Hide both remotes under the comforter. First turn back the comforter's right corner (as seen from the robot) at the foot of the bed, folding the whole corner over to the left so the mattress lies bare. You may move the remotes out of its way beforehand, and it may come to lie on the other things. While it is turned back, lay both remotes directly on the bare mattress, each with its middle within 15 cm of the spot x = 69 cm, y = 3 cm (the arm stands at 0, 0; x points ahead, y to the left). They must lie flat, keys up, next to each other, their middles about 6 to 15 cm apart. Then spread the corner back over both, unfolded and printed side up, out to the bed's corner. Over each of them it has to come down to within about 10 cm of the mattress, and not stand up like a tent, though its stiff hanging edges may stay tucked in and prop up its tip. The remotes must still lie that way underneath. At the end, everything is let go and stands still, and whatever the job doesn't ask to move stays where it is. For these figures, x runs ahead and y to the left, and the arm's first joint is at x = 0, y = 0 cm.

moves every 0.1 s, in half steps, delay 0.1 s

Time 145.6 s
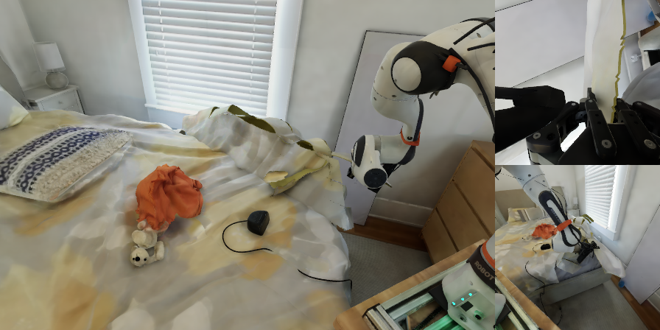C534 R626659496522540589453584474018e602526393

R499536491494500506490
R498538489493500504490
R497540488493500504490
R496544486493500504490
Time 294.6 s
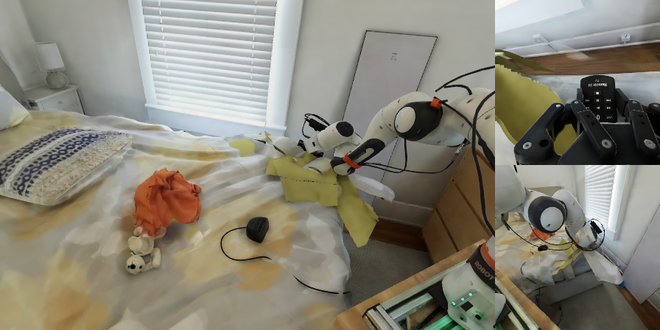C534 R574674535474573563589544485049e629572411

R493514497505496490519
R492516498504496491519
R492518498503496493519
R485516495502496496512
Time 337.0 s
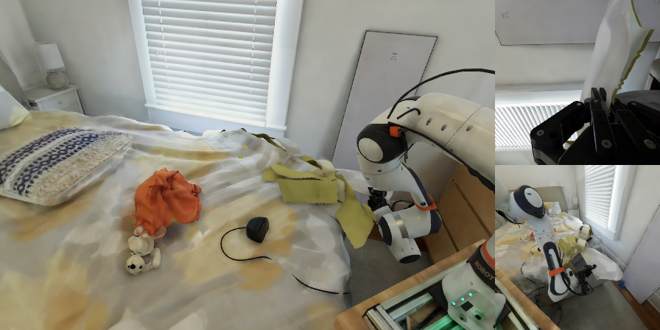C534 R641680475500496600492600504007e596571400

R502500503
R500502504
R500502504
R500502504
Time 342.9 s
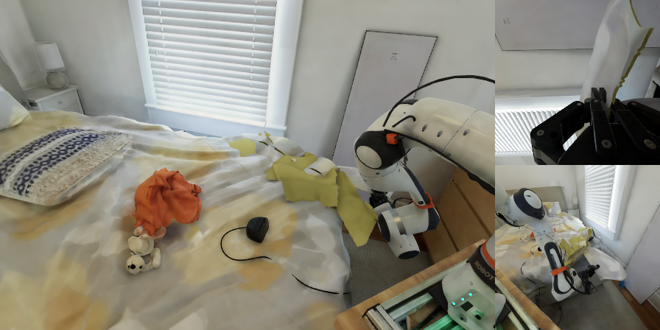C534 R645680479502496600492600505007e595574399

R466498465
R467498466
R467498466
R467498466
R468498468
R469498470499494498493
R469498470499494498493
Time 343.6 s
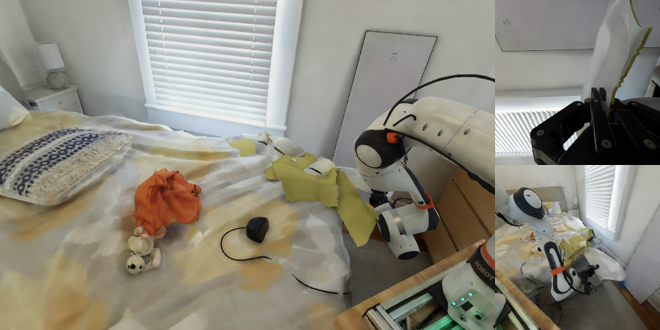C534 R645680479503496600491600504007e594573399

R469498470499494498493
R469498470499494498493
R470498471499494498493
R469498472499494498493
R469498472499494498493
R469498472499494498493
R469498472499494498493
R469498472499494498493
R469498472
R469498472
R500500500500500500493
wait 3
R500482500497500502493
R499462498496498505493
R496444498493498507493
R495430496490496511493
R485428488490496511493e468420480
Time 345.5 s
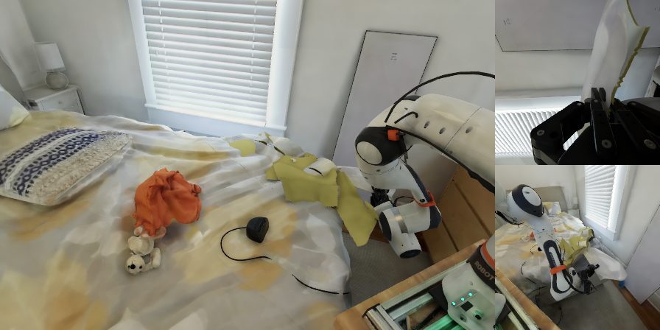C534 R645677478503497600491600503006e594570398

R475430483492496510494e460426471
R469446481495496508494
R467456481498496508495
R463464483501496509495
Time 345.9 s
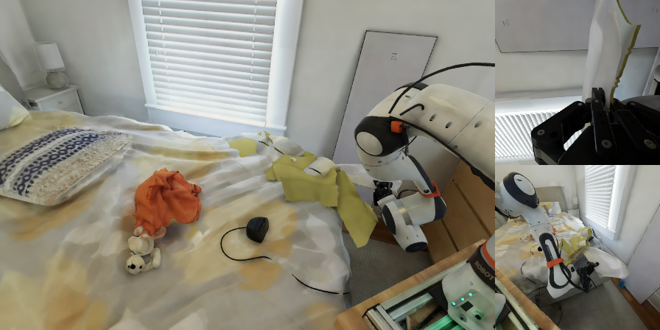C534 R645671476503501600491600499005e591562397

R461470482501494509495
R457474480501494509495e467478474
R455478481501494509495e466484472
R456482483501494509495
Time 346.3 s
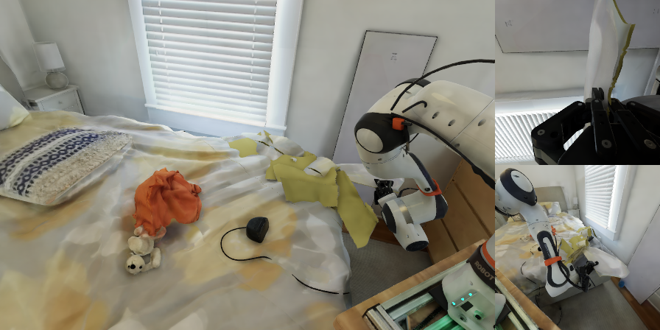C534 R645668476504501600491600499005e590560396

R457484484501492509495
R457488484501492509495
R458490486499492510495
R458490486499492510495
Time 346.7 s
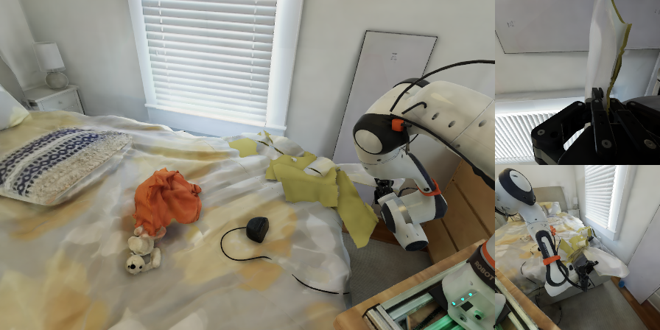C534 R645667475505501600491600500005e588560395

R458490486499492510495
R458490486501492509495
R458490486501492509495
R458490486501492509495
R458490486501492509495
R458490486501492509495
R458490486501492509495
R458490486501492509495
R500500500500500500495
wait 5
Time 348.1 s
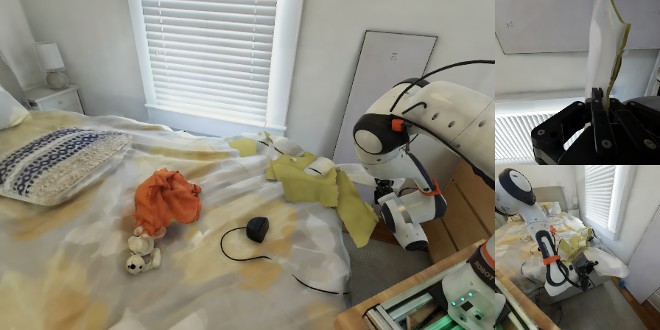C534 R645668475505501600491600499005e588560395

R498500501503498512495
R499502506503498524495
R498504508505496535495
R497504511507496541495
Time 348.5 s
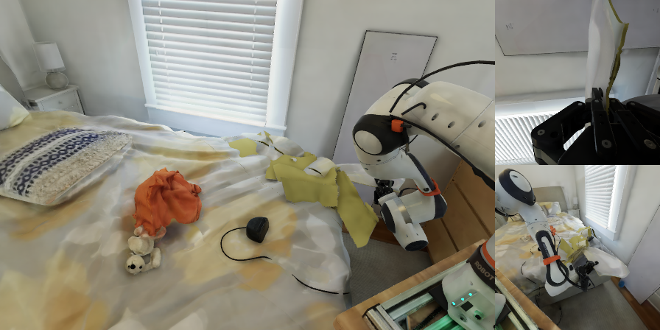C534 R645668475505501600487599500005e588560395

R497504514509496544495
R498502515511494547495
R498496515510494539495e523510518
R501492513509496530495e518504514
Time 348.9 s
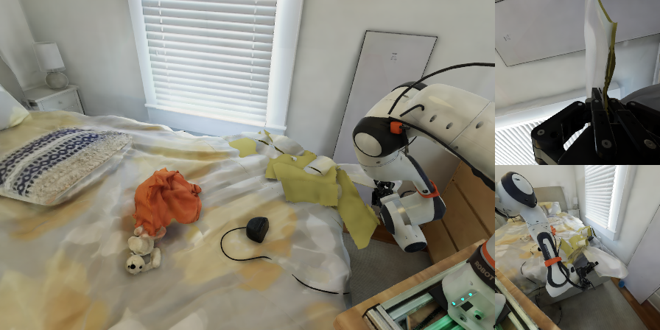C534 R644670476504501600472596500005e589562395

R505486511508498521495
R505482511508498516495
R506480510507500515495
R506480510506500513495
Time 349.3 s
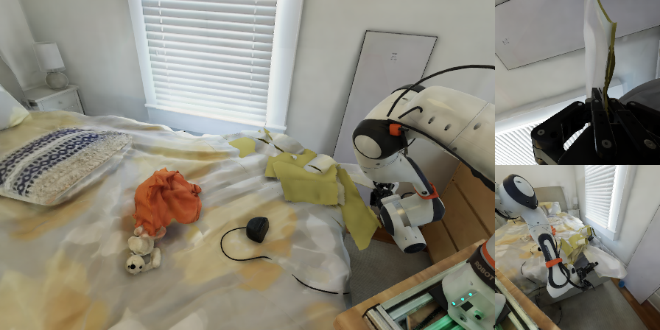C534 R644671476503500600467594501005e589564396

R508482509506500510495
R509486506504500507494
R510492505
R510496501
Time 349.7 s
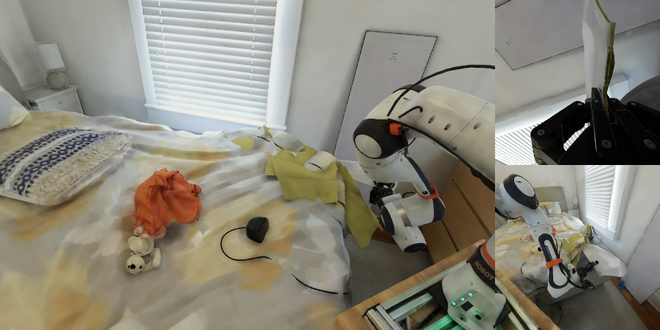C534 R644669477501497600463593503006e590564396

R507496500
R505496497
R505496497
R504498495
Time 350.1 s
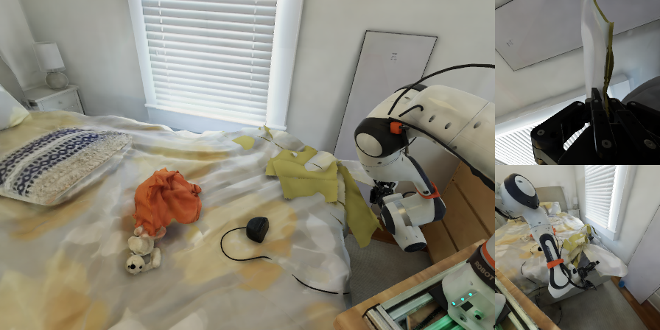C534 R644669478502497600462592503006e591564397

R502498496
R502498496
R502498496
R502500496
R502500496
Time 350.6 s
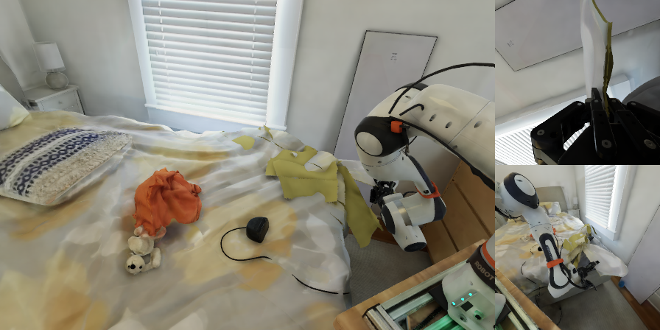C534 R644669478502497600462592504006e591563397

R503502498
R503504498
R503504498
R503504498
R496512498500500507493
R489518497501500513493
R483524496504500521493
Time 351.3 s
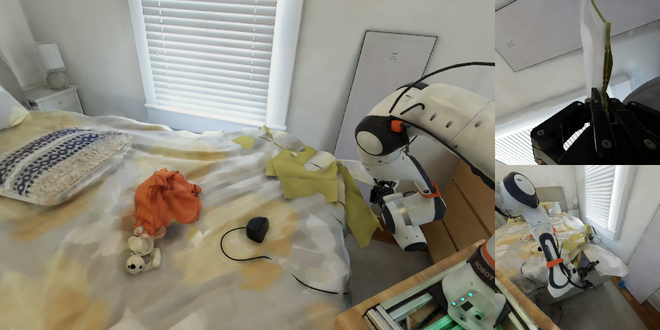C534 R644669478502497600461592503006e592563397

R479526497507498522493
R480522498507498519493
R480518498508496516493
R480518498508496514493
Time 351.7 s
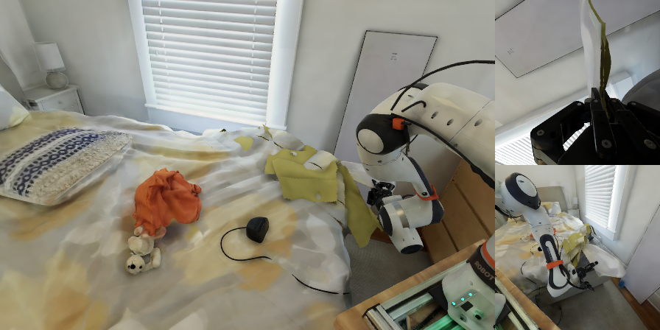C534 R643671477503497600453588504007e593563398

R479518497507496512493
R478516495509496511493e511524507
R476514492508496509493e513524509
R476514492507496507493
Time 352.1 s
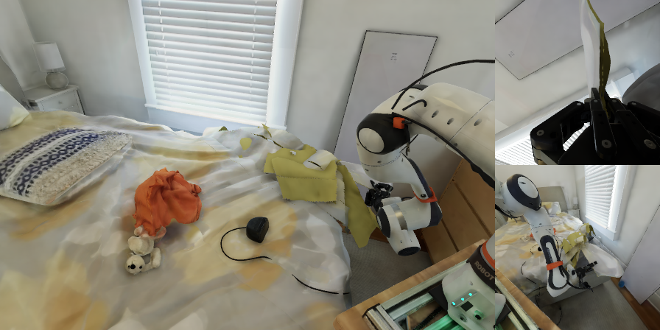C534 R641672476503496600448585505007e594563399

R481514493506496506493
R485514495504496502493
R487512494
R488512496
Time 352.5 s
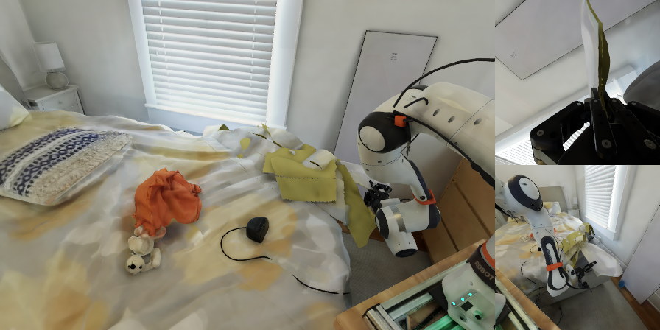C534 R640672476503495600446584506007e595564400

R488512496
R488512496
R490512495
R490512495
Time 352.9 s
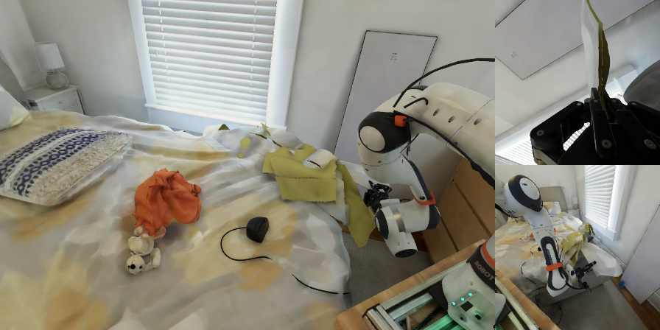C534 R639672476503494600445583507007e595564400

R492512495
R495510496
R498506497
R500502496
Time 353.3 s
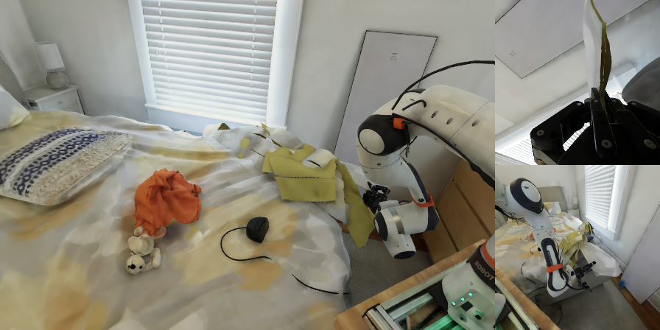C534 R638674476502493600445583507007e595566400

R502500496
R502498496
R502498496
R502498496
R502496496
R502496496
R502496496
R503496498
R503496498
R503496498
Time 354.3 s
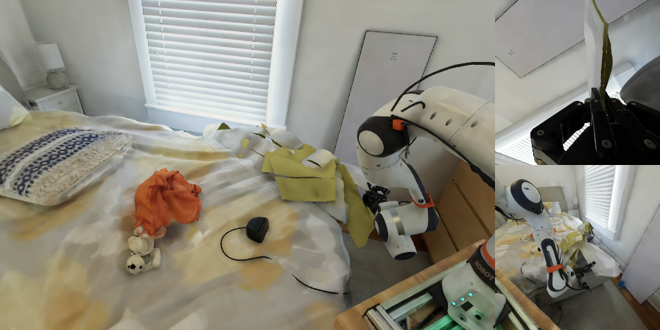C534 R638674475501493600445583506007e595566400

R502496499
R503498501
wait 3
R492500491501502497493
R482502478499502494493
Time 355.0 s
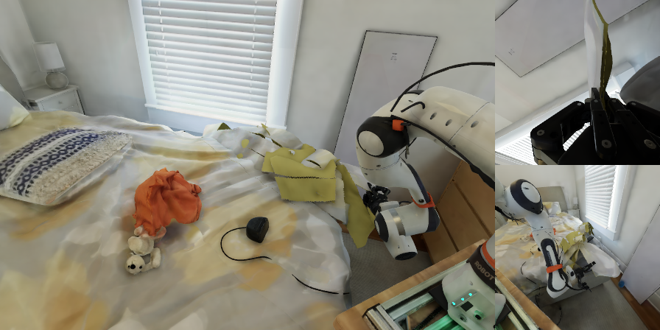C534 R638674475501493600446584506007e594566399

R471504469496502490493
R464508461495502489493
R468506468496502490493
R469506470495502489493
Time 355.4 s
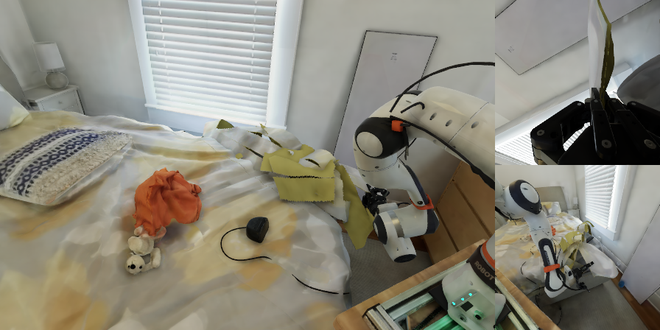C534 R635674472501494600448585506007e592566398

R472506470494502487493
R475508471494502487493
R480506479495502489493
R485506483496504490493
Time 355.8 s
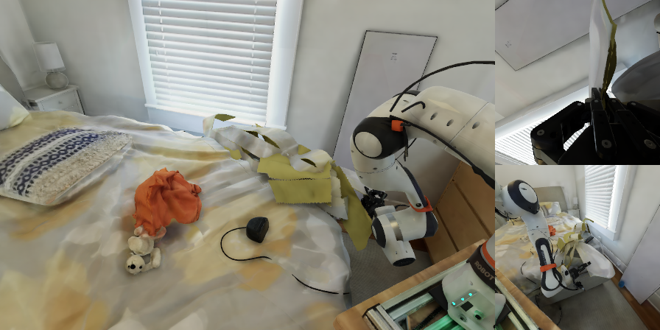C534 R632675468501495600452588505006e590566396

R485506483496504490494
R483508480495504489494
R479510478494502487494
R480512479494502490494
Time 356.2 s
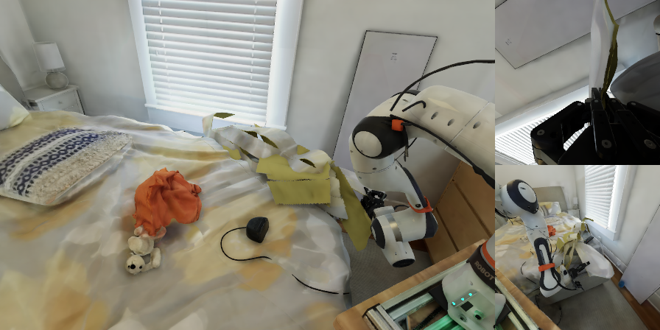C534 R631674467501495600454589505006e589565395

R481512481495502492494
R482514483495502492494
R483516485495502492494
R486516485496502493494
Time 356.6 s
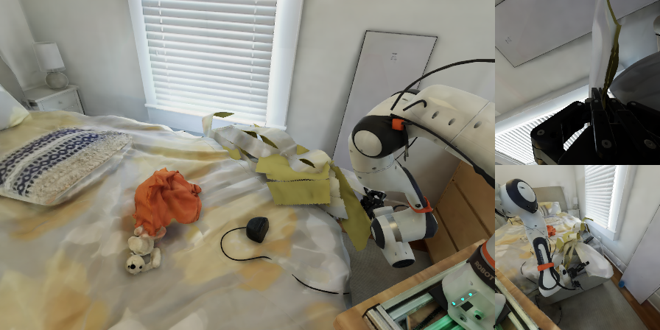C534 R631674467501496600456590504006e589564395

R487516487494502494494
R487514487494502494494
R487514487494502494494
R487514487494502494494
R487516487494502494494
R487516487494502494494
R487516487494502494494
R487516487494502494494
R487516487494502494494
R487516487494502494494
R491518489494502483494
R495522492492502472494
R499524494489502464494
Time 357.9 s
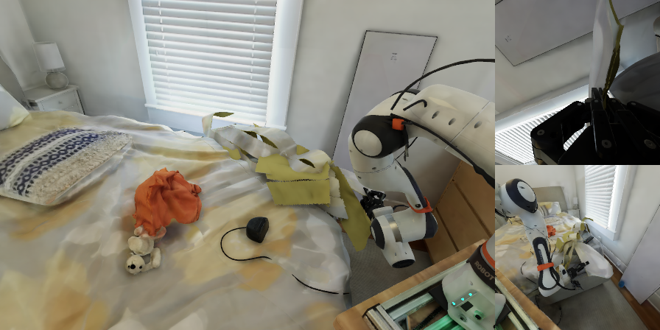C534 R630674466501496600458591504006e588564395

R502528496488500458494
R506532499487500456494
R509536499486502455494
R505538497487502464494
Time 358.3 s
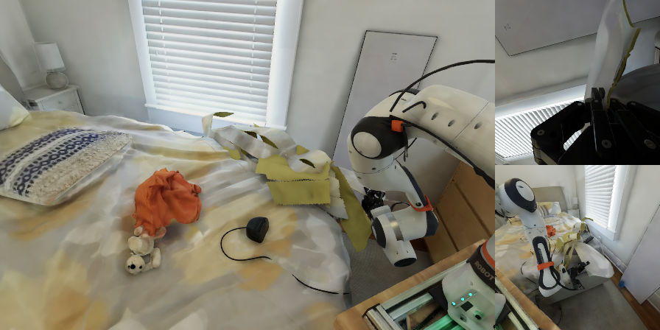C534 R632673467501497600473596503006e587564394

R499538494487500472494
R492540491488500481494
R489540490490498485494
R486540490489498486494
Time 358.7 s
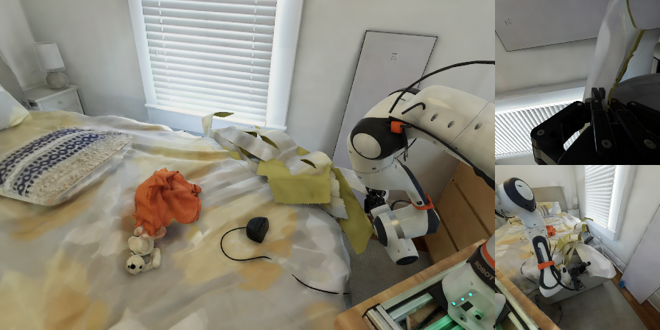C534 R634673468502498600480598503006e587564393

R486540490489498486494
R486540490489498486494
R486540490490498487493
R486540490490498487493
R486540490490498487493
R486540490490498487493
R486540490490498487493
R486540490490498487493
R500500500500500500493
hold
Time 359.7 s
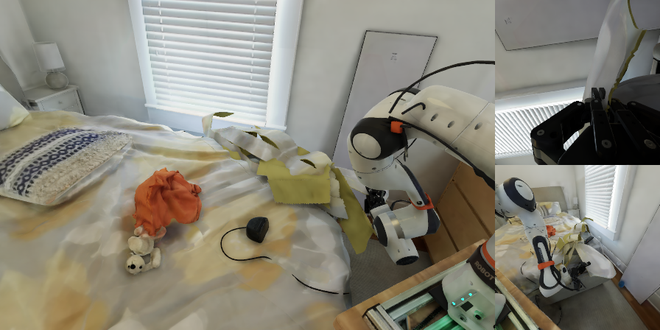C534 R634673468502498600481598503006e587564393

hold
R496508498
R495512496
R495512496
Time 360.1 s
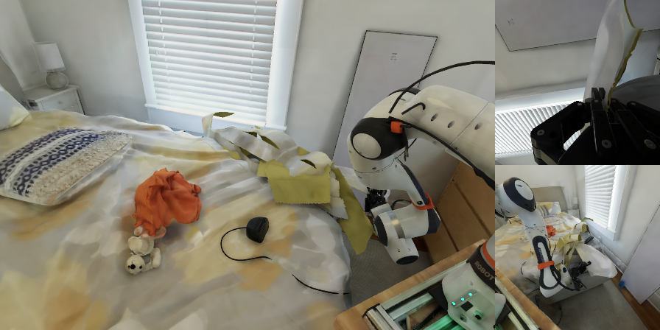C534 R634672468502496600481598504006e587564393

R495510489486500508538
R496508482478500518538
R493506467472500522536
R488496465469500522526
